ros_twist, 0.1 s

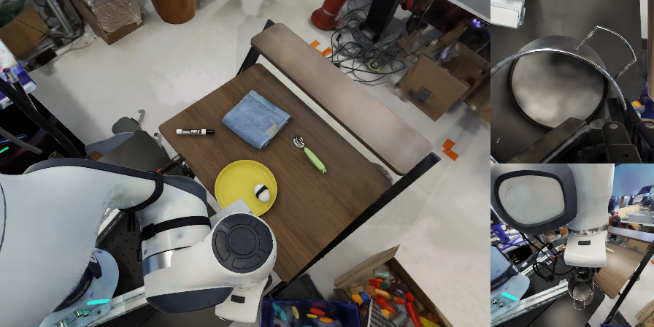R 287 -229 126, 1 -1 -100, 100 -9 1, 4. Camera 245 -275 821, 27 33 -91, 77 -64 0

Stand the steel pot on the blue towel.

twist: {linear: {x: -0.003, y: 0.002, z: -0.001}, angular: {x: 0.00, y: 0.00, z: 0.00}}
gripper: {position: 0.000}
